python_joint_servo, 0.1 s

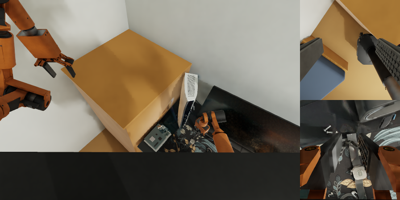R joints 113 -92 -87 -54 -17 68 58, 425 -342 67, 16 -22 -96, -82 -57 0, 25. L joints -141 -81 114 -109 -50 147 -54, 459 362 600, -1 -1 -100, 0 -100 1, 73. Torso joints 210. Base. Camera 56 -1 1039, 54 1 -84, 1 -100 -1
right.servo_j([1.969, -1.607, -1.522, -0.936, -0.293, 1.179, 1.016])
right.gripper.move(0.025)
left.servo_j([-2.463, -1.415, 1.998, -1.911, -0.873, 2.560, -0.940])
left.gripper.move(0.073)
torso.move(0.210)
base.move(0.000, 0.000, 0.000)

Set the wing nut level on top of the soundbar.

right.servo_j([1.898, -1.642, -1.537, -1.133, -0.312, 1.305, 1.004])
right.gripper.move(0.019)
